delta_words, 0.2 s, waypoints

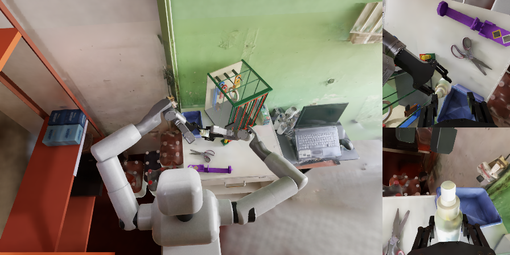R 66 1086 624, -84 44 32, 15 -39 91, 40. L 10 990 569, 50 86 1, -78 46 -43, 50. Camera 1241, -1 85 52, 100 1 0

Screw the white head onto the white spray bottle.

R right 5 down 6 near 4 tipnear 3 cw 3 tipleft 2 close 40 L left 12 down 5 near 4 tipnear 7 ccw 6 tipright 4 open 1
